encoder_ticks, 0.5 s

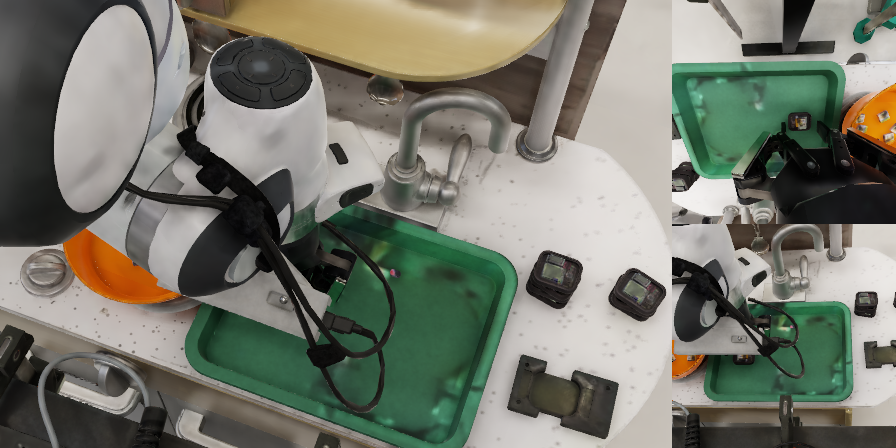R joints 8 52 -5 -118 19 169 -16, 532 1 32, 0 0 -100, -3 100 0, 58. Camera 153 -209 954, 44 18 -88, 38 -93 0
2139,2639,1988,706,2266,3972,1861,58

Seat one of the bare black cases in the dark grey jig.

2036,2601,1961,770,2230,3867,1794,58
